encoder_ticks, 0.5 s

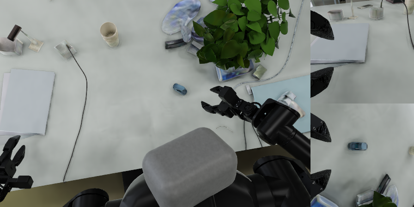R joints 30 -56 1 -138 -33 46 8, 330 -215 82, 51 39 -77, 68 -73 8, 61. L joints 36 50 41 -60 -60 -59 2, 277 617 68, 74 -19 -64, -62 16 -77, 60. Camera 156 48 1130, 17 -3 -98, -18 -98 0
2389,1412,2054,478,1672,2572,2134,61,2462,2617,2516,1367,1365,1381,2068,60

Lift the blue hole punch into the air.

2206,1466,2186,497,1658,2669,2133,61,2462,2617,2516,1367,1365,1381,2068,60
